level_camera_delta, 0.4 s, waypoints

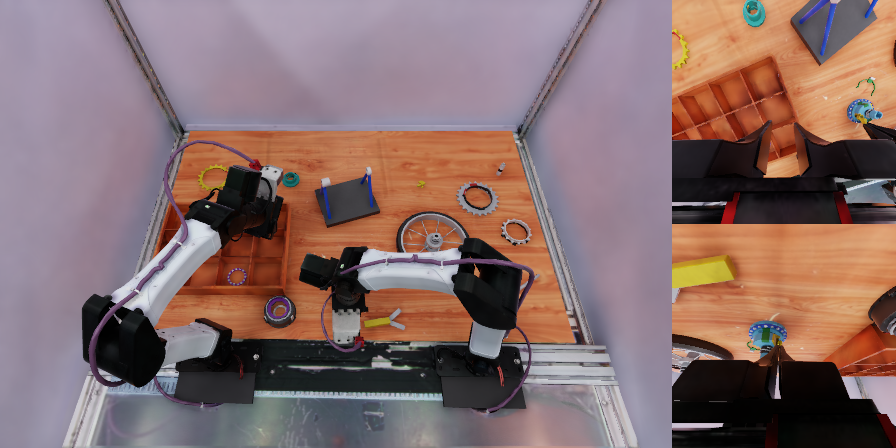R 11 883 346, -1 99 14, -100 0 -4, 3. L -180 785 468, 23 78 58, 93 0 -37, 37. Camera 936, -2 86 51, 100 2 0

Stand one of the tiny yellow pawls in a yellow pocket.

R505509499497500498497 L500500500500500500499
